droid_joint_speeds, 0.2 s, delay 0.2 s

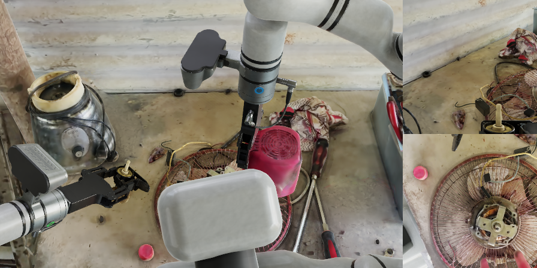R joints 93 68 -122 -77 -77 -107 186, 316 -95 218, 0 0 -100, 89 -46 0, 59. L joints 6 -98 81 116 97 66 -131, 354 145 121, 58 -66 -48, -77 -63 -7, 44. Camera -149 60 812, 65 -10 -75, -15 -99 0

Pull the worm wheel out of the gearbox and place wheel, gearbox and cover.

[0.04, -0.05, -0.12, 0.00, 0.09, 0.08, -0.02, 0.69, 0.42, -0.36, 0.01, -0.06, -0.27, -0.12, 0.49, 1.00]
